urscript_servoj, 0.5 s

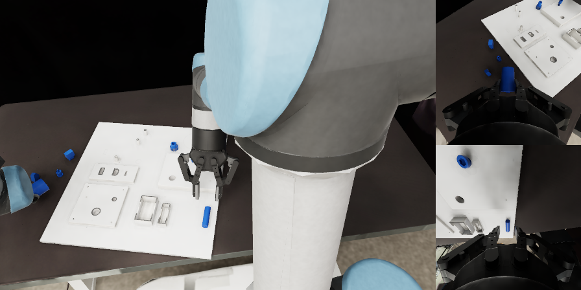R joints -175 -79 122 -105 -80 18, 326 -43 60, -48 13 -87, -26 -97 0, 37. L joints -166 -77 141 -169 -117 61, 402 375 45, 33 -38 -86, -76 -64 -1, 30. Camera -127 -14 708, 67 -8 -74, -15 -99 -2
servoj([-3.0531, -1.3708, 2.1225, -1.8269, -1.3985, 0.3107]) # right
rq_move(145) # right
servoj([-2.8958, -1.3409, 2.4597, -2.9463, -2.0355, 1.0591]) # left
rq_move(165) # left

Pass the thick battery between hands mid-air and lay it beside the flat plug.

rq_move(146) # right
servoj([-2.8973, -1.2737, 2.4719, -3.0203, -2.0360, 1.0572]) # left
rq_move(254) # left
